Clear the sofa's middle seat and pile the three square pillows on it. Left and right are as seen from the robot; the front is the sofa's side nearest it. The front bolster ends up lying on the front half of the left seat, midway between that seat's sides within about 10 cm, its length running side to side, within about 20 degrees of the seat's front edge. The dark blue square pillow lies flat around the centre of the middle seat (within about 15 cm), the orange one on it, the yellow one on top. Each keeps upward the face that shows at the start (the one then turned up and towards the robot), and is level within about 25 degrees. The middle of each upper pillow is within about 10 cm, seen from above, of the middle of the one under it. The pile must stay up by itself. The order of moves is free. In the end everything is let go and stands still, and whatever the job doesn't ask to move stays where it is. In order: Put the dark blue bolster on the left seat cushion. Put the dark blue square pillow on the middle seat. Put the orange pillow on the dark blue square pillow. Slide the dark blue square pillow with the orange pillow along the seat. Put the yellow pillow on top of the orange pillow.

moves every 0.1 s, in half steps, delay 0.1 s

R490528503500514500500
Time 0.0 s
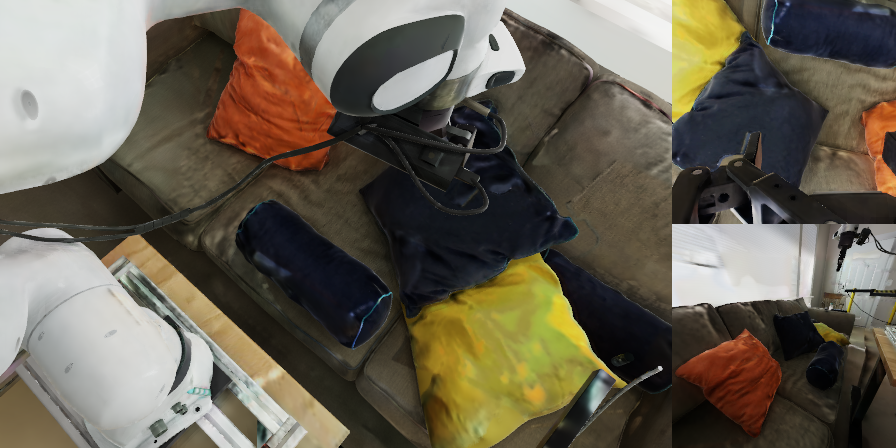C563 R526635341501600510412496548087e428548269

R481556507498528502500
R479562509500530500500
R475574511500536500500
R475580511500540500500
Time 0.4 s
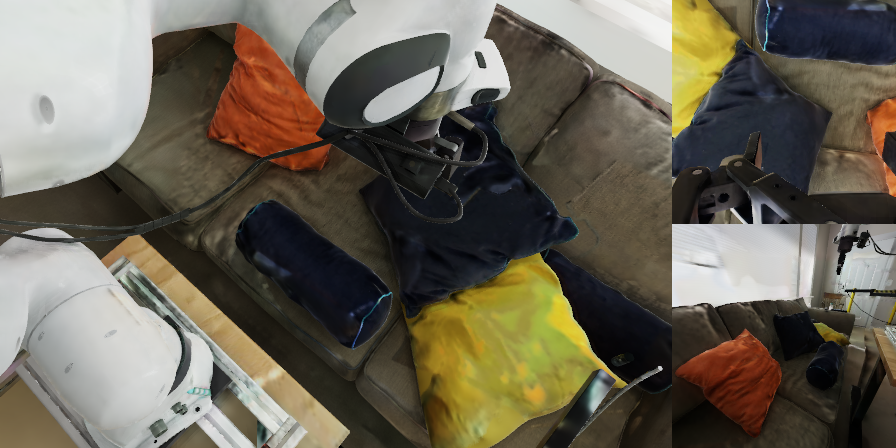C563 R524641342500600509418495556087e428548269

R479568509500536500500
R477574509500540500500
R477578511500542500500
R479568509500538500500
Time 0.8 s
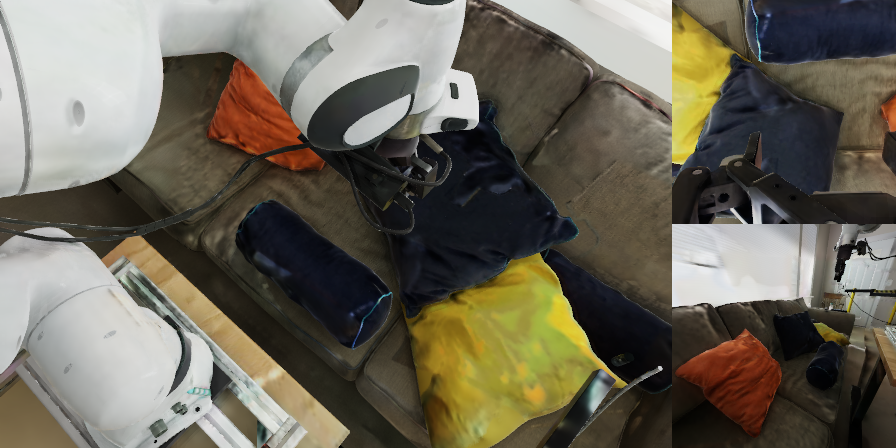C563 R520652344501600507429496570087e428547271

R477574511500540500500
R475578511502544500500
R479568511502538500500
R477574509502540500500
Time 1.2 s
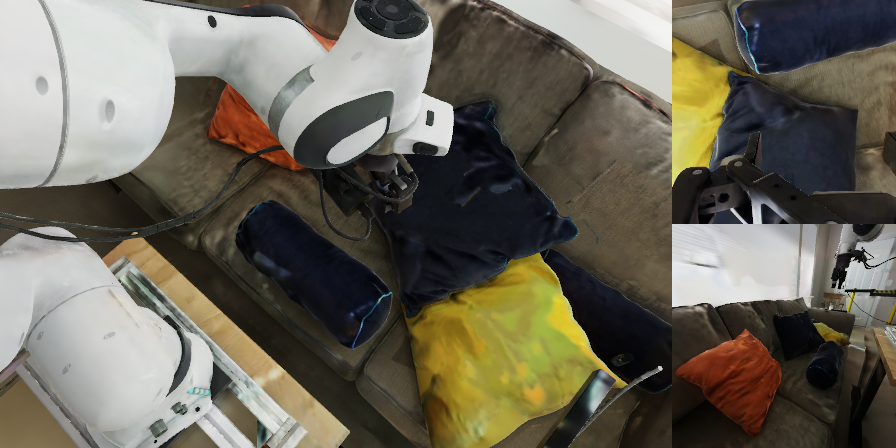C563 R516663345502600506443496582087e429547274

R477578509502544500500
R481568509502538500500
R477576509500540502500
R475580511500544502500
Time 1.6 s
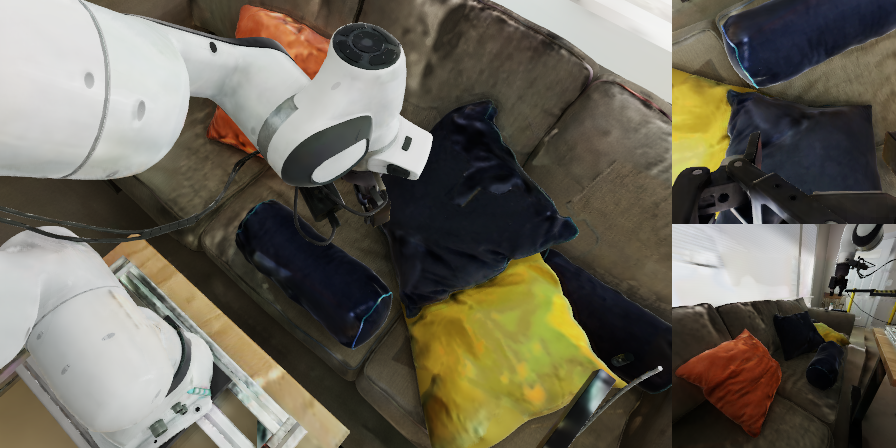C563 R512674346502600505458496591087e432547278

R481570509500538502500
R479576511500540500500
R477580511500544500500
R481570509502538500500
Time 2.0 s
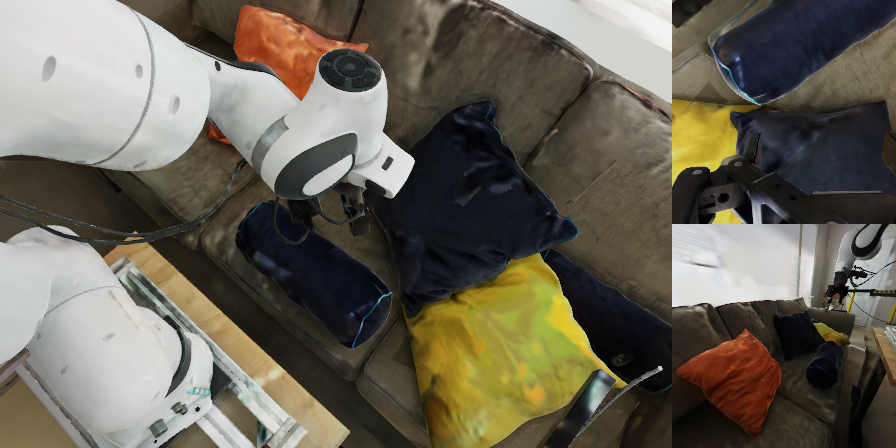C563 R509684348502600504476497597087e437547284

R477576509500540502500
R477580509500542502500
R481570509500538502500
R477578511500540502500
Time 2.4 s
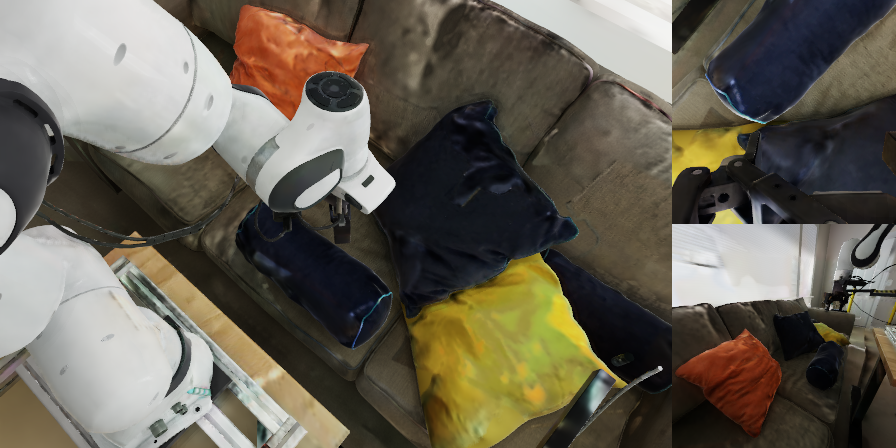C563 R505695349502600503494497600087e443548291

R477582511500544502500
R481572509500538502500
R477578509500538502500
R475584511498540500500
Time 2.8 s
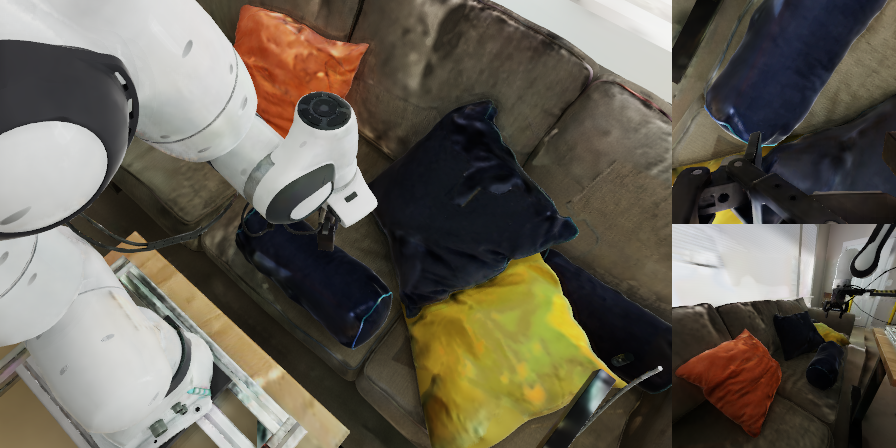C563 R501706350501600502513497599087e450550299

R479572511498534500500
R476580513498536500500
R478584513498540500500
R486572514500536500500
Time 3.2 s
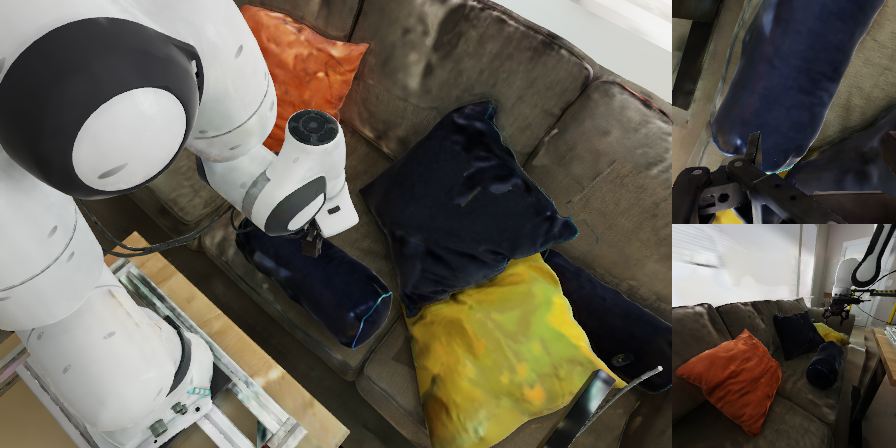C563 R496716351501600502531498595087e458554307

R486578514498536500500
R488578514498536500500
R490574514498536500500
R493556511500528500500
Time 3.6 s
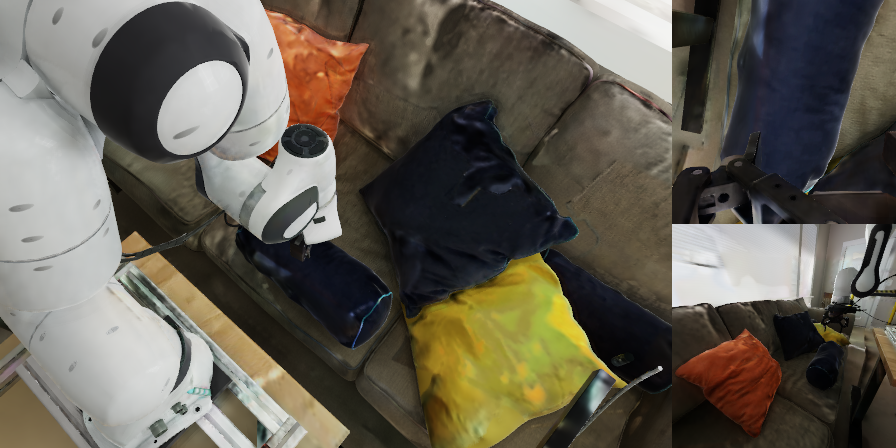C563 R493727352500600501546499589087e463560317

R495550511500524500500
R497542510500522500500
R495536511500520500500
R494532513500518500500
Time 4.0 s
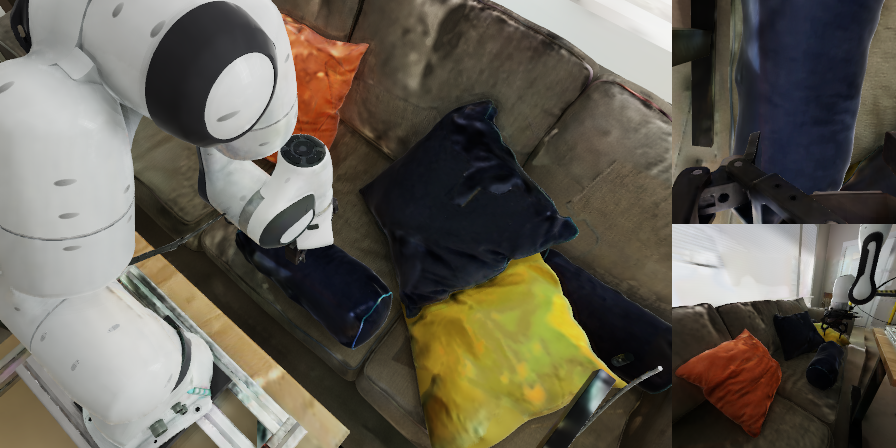C563 R491734353500600500556500583087e467566323

R492528513500516500500
R492526513502516500500
R492524513502516500500
R493524511502514500500
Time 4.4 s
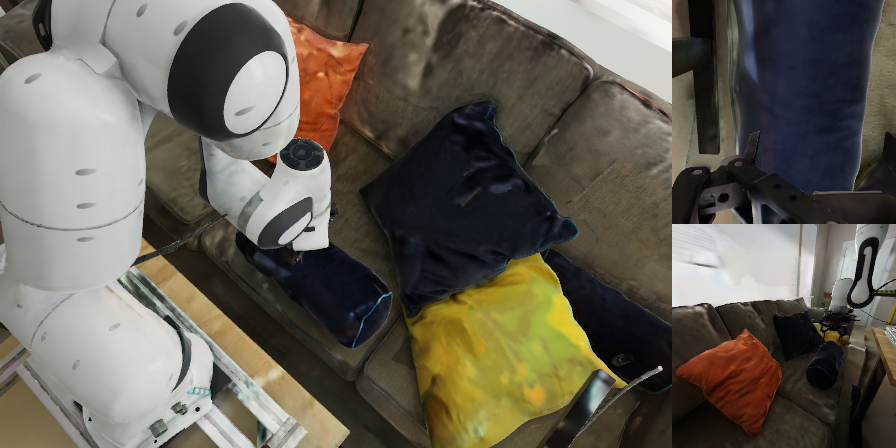C563 R490737353499600499561501579087e468569327

R493522511500514500500
R497516510500510498500
R497510510502508498500
R499506508502506498500
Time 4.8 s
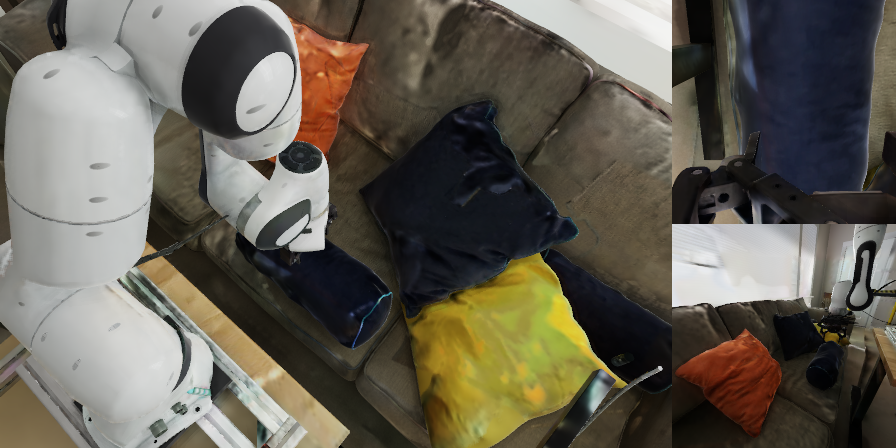C563 R489740354499600499564501577087e469571329

R501504506
R501502504
R501502506
R501502506
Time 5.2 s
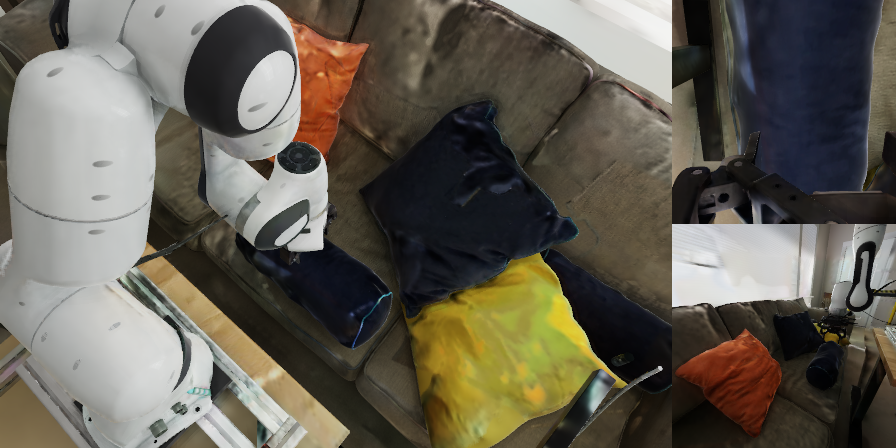C563 R489740354500600500565501576087e469572330

R499502504
hold
hold
hold
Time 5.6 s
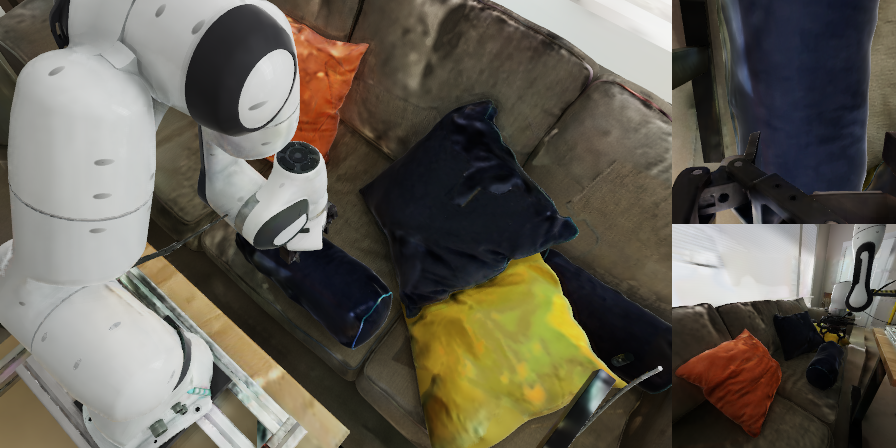C563 R489741355500600500566500575087e469572330

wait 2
R498528500
R496556501
R494572501
R496580499
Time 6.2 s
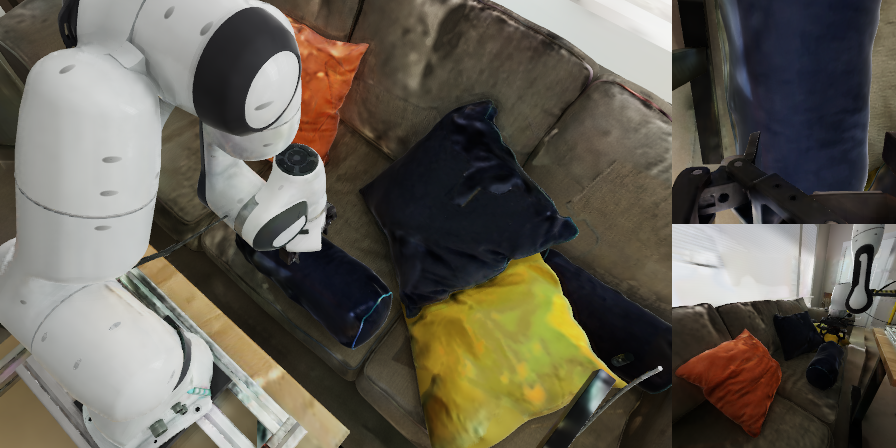C563 R489743355500600500566500575087e470575332

R500574500
R502564502
R504544501
R505534503
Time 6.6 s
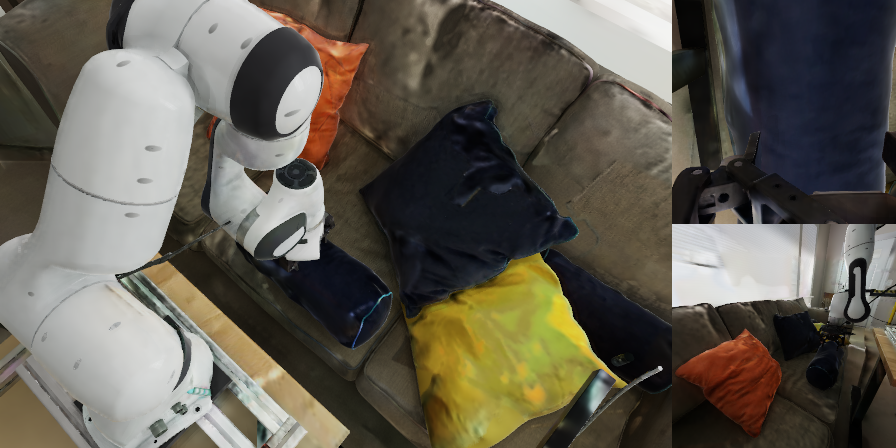C563 R488753355500600500566500575087e474584338

R504526501
R504524501
R504522499
R504522499
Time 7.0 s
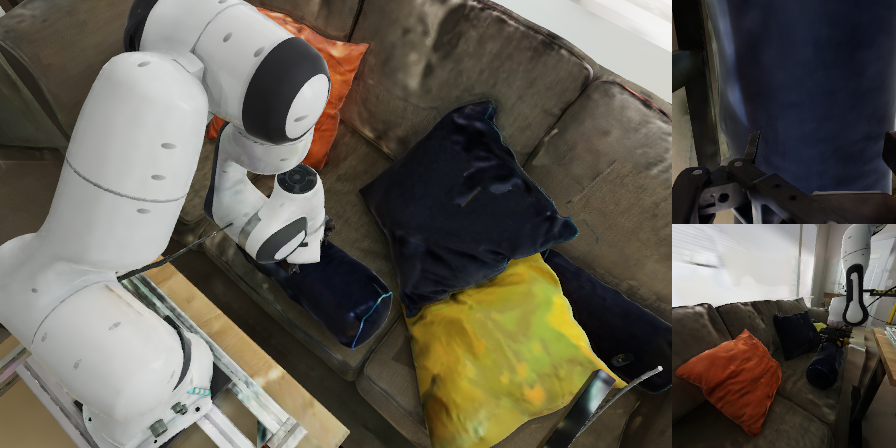C563 R488757355500600500566500575087e476589340

R504522499
R504522499
R504516499
R504510497
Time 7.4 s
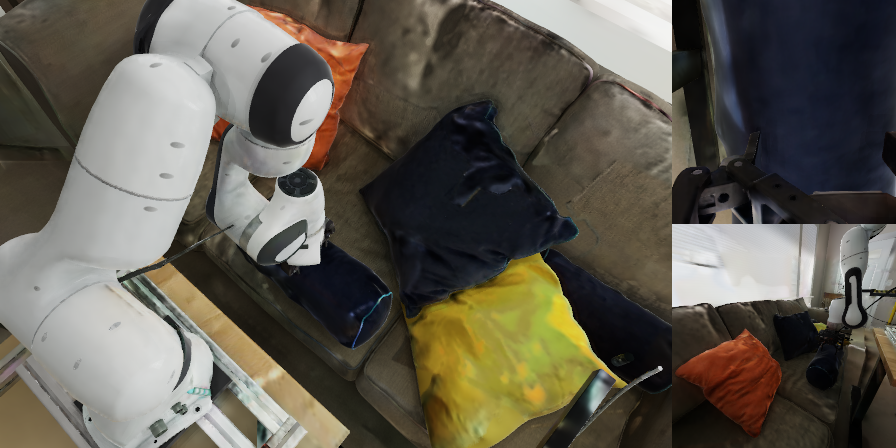C563 R488760355500600500566500575087e477591341

R504504497500498502460
R502502498500498502460
R504500497500498502460
R502500498500498502460
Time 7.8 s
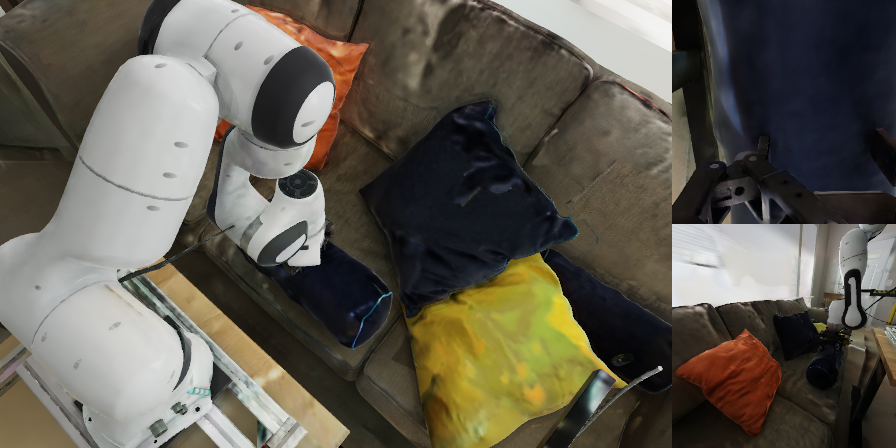C563 R488761355500600500566500575069e477592341

R502500498500498502460
R502500498500498502460
R502500498500498502460
R500500498500498500465
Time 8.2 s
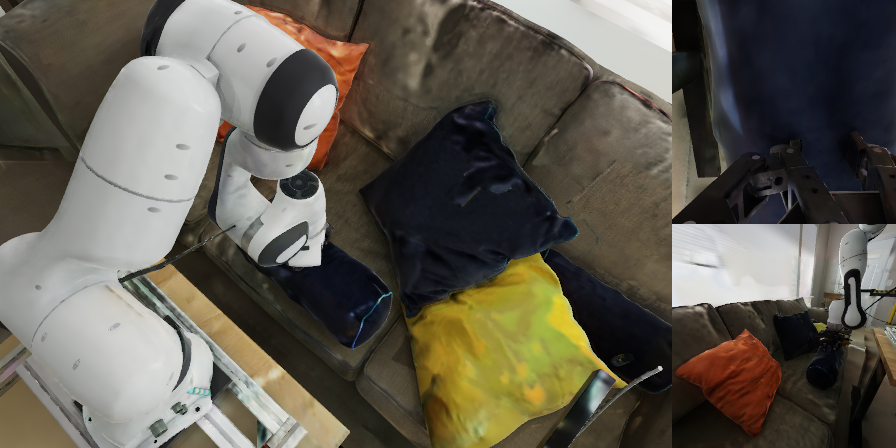C563 R489761355500600500566500575031e478592341

R500500498500498500474
R498500498500498500476
R498500498500498500477
R498500498500498500478
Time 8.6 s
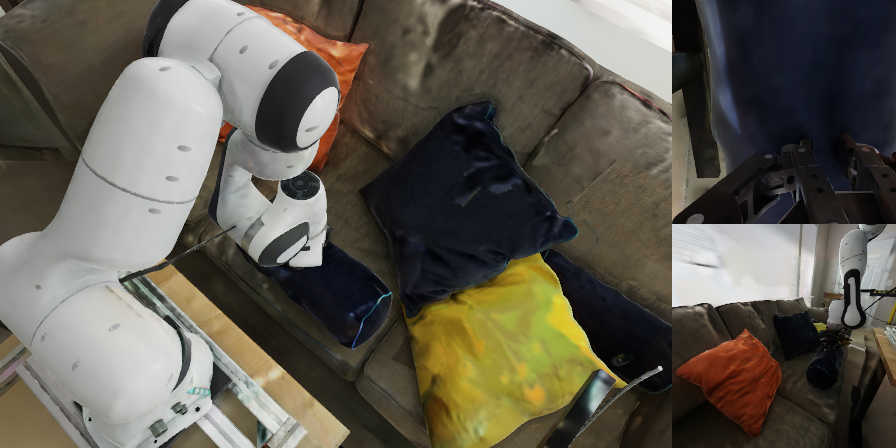C563 R489761355500600500566500575022e478592340

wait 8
R496452501
R494406501
R474392518
R454388535
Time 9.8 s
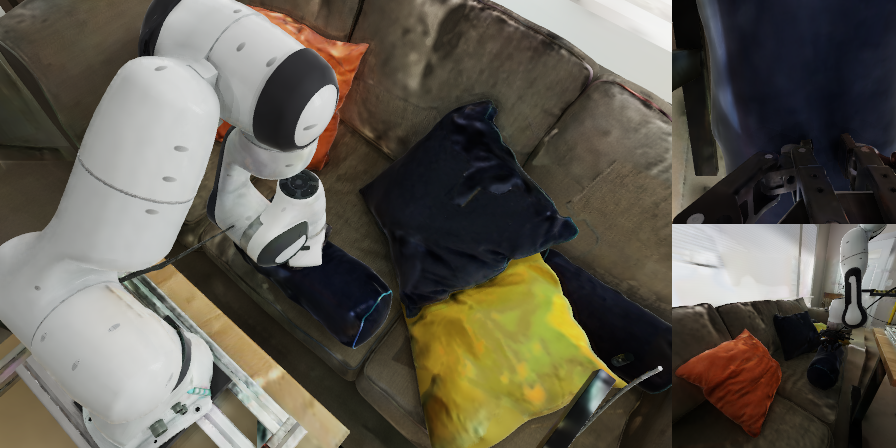C563 R488758355500600501564500576022e477590340

R436396547
R445422538498506500490
R437444541496510501490
R435460543496512501490
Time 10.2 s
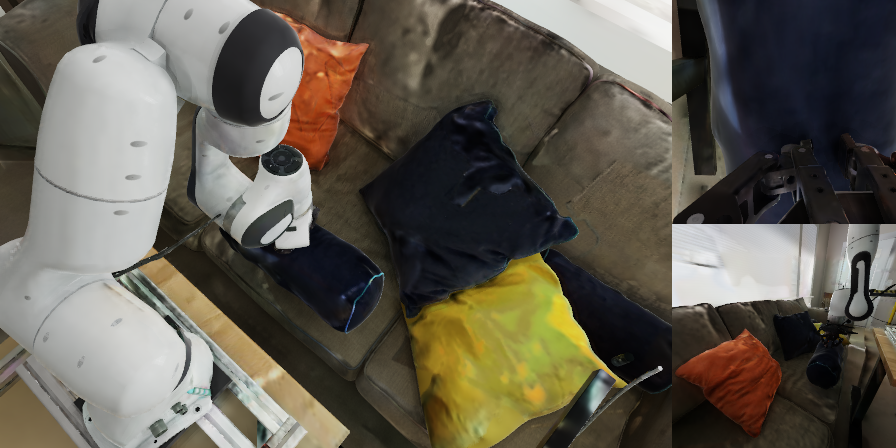C563 R481748361500600501562499579022e468580339

R429470552498512500490
R442472546498512500490
R439474553500512500490
R438476559500514500490
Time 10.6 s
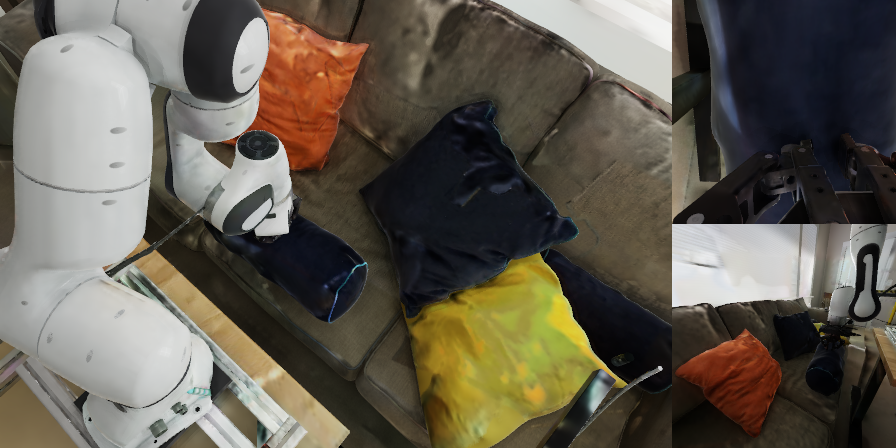C563 R471747366500600500561500579022e459578342

R431476568500514500490
R444476560500514500490
R438478563500514500490
R438478563498514500490
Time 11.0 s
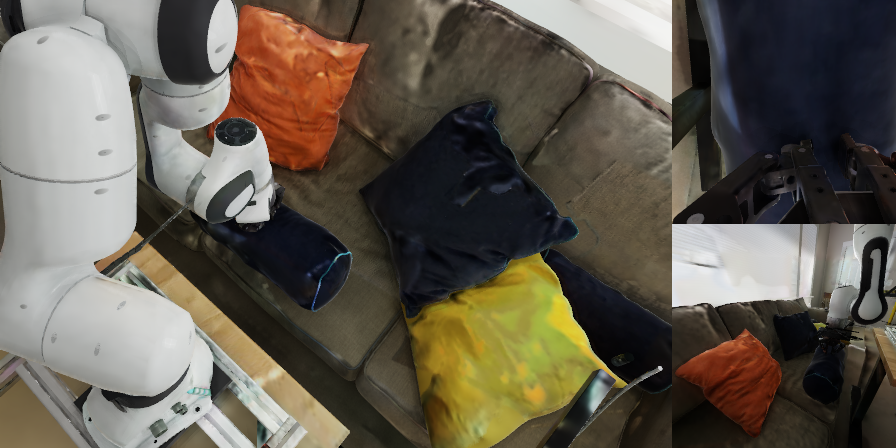C563 R461746373500600500561500579022e451578345

R433480568498514500490
R447480558498514500490
R444482560500514500490
R440482563500514500490
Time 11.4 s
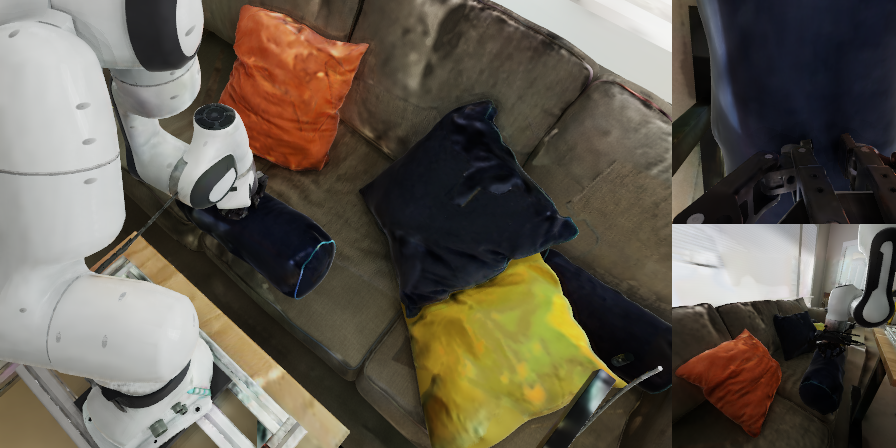C563 R452746380500600500561500579022e442578346

R433484568500514500490
R445486558500514500490
R440488561500512500490
R438490563498512500490
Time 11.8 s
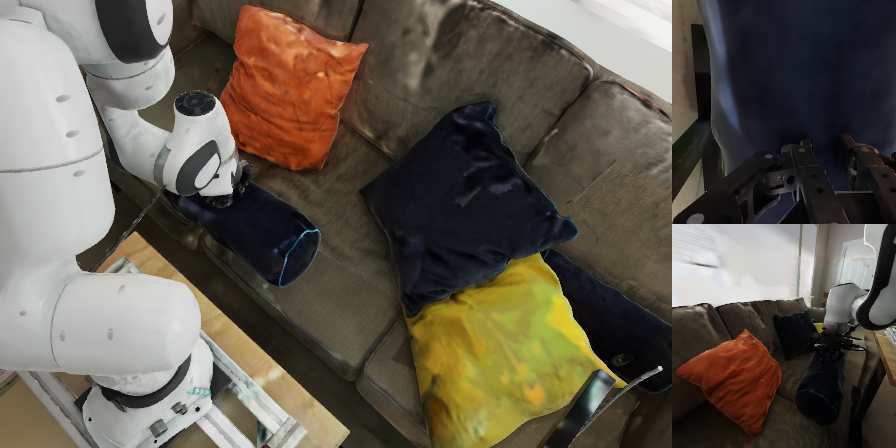C563 R442745387500600501561500579022e434578347

R431492570498514500490
R442490563498514500490
R436490563500514500490
R434490566500514500490
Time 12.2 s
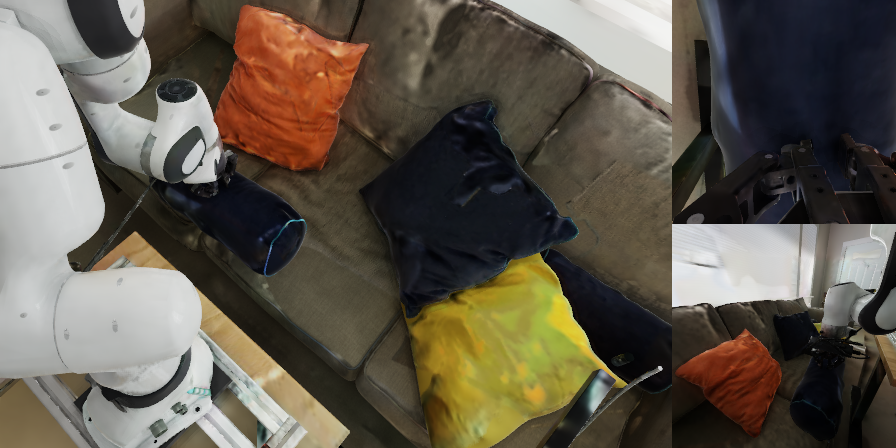C563 R433745394499600500561500579022e426580348

R427490571500514500490
R440490561500514500490
R436490563500514500490
R432490564498514500490
